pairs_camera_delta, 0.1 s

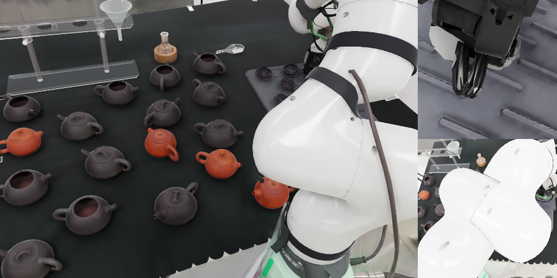R 352 -196 1205, -4 71 70, -58 -59 56, 66, tips -11 -84 261, -13 9 267, -38 -48 187, -55 -49 184, -73 -50 175. Camera 724, 4 -71 -70

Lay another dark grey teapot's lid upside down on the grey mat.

position x=-2 y=-8 z=-11 rotation rx=+0.0 ry=+0.0 rz=-0.1 grip=+6 thumb thumb_x=+0 thumb_y=+1 thumb_z=+0
